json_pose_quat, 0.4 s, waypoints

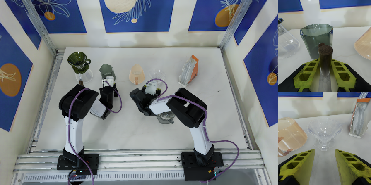R 398 -85 57, 87 -33 -37, -34 -94 3, 48. L 445 171 46, 95 2 -31, 1 -100 -4, 18. Camera -170 3 967, 51 -1 -86, -2 -100 -1
{"right": {"position": [0.398, -0.085, 0.057], "rotation": [0.110, 0.816, -0.133, 0.552], "gripper": 0.048}, "left": {"position": [0.445, 0.171, 0.046], "rotation": [0.019, -0.808, 0.011, -0.588], "gripper": 0.018}}

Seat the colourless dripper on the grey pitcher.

{"right": {"position": [0.418, -0.088, 0.053], "rotation": [0.104, 0.813, -0.134, 0.557]}, "left": {"position": [0.444, 0.172, 0.044], "rotation": [0.021, -0.811, 0.011, -0.585], "gripper": 0.000}}
